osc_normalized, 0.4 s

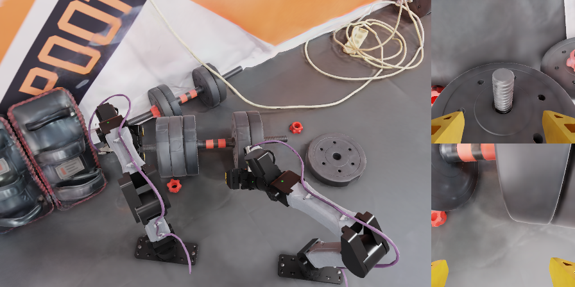R 231 11 150, 49 46 -74, 38 -88 -29, 80. L 293 359 158, 41 -17 -90, 91 20 38, 62. Camera -361 20 1265, 53 7 -84, 13 -99 0

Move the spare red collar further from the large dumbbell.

[-0.064, 0.342, -0.068, -0.006, -0.227, 0.106, -0.72, 0.000, 0.000, 0.000, 0.000, 0.000, 0.000, -0.34]
